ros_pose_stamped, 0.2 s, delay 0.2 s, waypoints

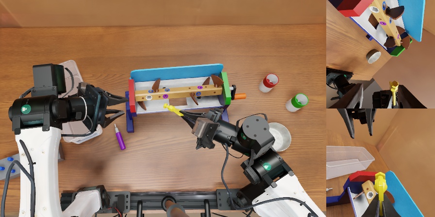R 225 -23 314, 49 86 -12, 76 -35 55, 3. L 250 147 319, 28 -74 -62, 69 -29 66, 36. Camera 29 40 917, 33 -1 -94, -2 -100 1
right_pose: {position: {x: 0.2245, y: -0.0227, z: 0.3144}, orientation: {x: -0.512, y: -0.547, z: -0.644, w: 0.155}}
right_gripper: {position: 0.0034}
left_pose: {position: {x: 0.2496, y: 0.1473, z: 0.3192}, orientation: {x: 0.802, y: 0.407, z: -0.048, w: 0.434}}
left_gripper: {position: 0.0355}

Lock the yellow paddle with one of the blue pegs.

right_pose: {position: {x: 0.2795, y: -0.0022, z: 0.2953}, orientation: {x: -0.768, y: -0.313, z: -0.519, w: 0.210}}
right_gripper: {position: 0.0000}
left_pose: {position: {x: 0.2584, y: 0.2703, z: 0.2645}, orientation: {x: 0.832, y: 0.494, z: 0.081, w: 0.242}}
left_gripper: {position: 0.0359}
